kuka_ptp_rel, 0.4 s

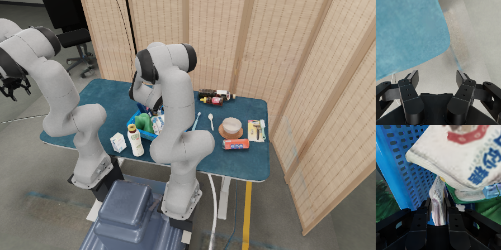R joints 31 15 12 -143 47 180 53, 430 75 95, 25 29 -92, -95 26 -18, 21. L joints 41 -8 33 -130 6 123 136, 125 733 279, 0 0 -100, -94 33 0, 62. Camera -522 -440 1022, 67 22 -71, 31 -95 0

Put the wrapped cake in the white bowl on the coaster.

R: PTP_REL {A1 6.95, A2 -5.71, A3 -8.48, A4 -1.98, A5 -8.41, A6 -4.45, A7 8.38}
R: GRIP(20.7)
L: GRIP(62.3)
